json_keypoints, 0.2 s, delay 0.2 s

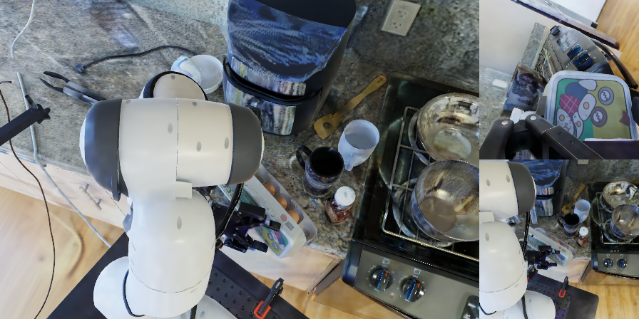R 267 -52 69, 32 -93 -18, -41 4 -91, 84. Camera 9 -141 1040, 35 25 -90, 59 -81 0
{"arm": {"points": [229.2, 59.7, 90.5, 288.8, -53.8, 116.7, 246.1, -50.2, 21.4]}}

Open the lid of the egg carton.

{"arm": {"points": [223.7, 64.2, 82.0, 277.4, -48.5, 114.2, 247.1, -49.0, 25.0]}}
